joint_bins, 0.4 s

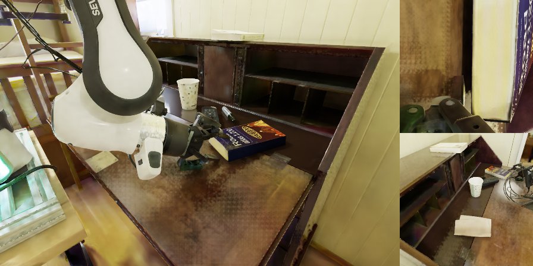R joints -39 24 -13 -142 143 122 -76, 418 -391 18, 86 -31 -41, 39 -13 91, 60. Camera 88 -655 286, 61 63 -48, 72 -70 0

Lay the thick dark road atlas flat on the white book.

129 128 127 128 128 128 128 173
